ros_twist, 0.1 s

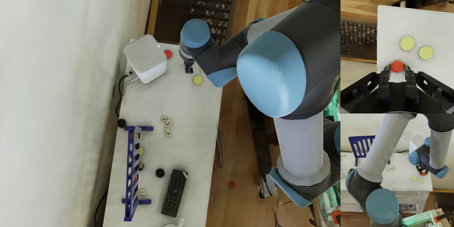R 326 -356 20, 0 0 -100, 21 98 0, 31. Camera 440 -107 1088, -1 -6 -100, -98 18 0

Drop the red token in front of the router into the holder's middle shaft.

twist: {linear: {x: 0.065, y: 0.090, z: 0.098}, angular: {x: -0.11, y: -0.47, z: 0.00}}
gripper: {position: 0.000}
